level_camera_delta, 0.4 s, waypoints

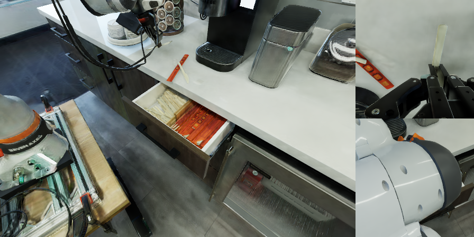R -99 388 783, 26 95 20, -64 1 76, 9. Camera 451, -2 76 65, 100 2 0

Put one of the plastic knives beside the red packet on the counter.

R492526524502490499491
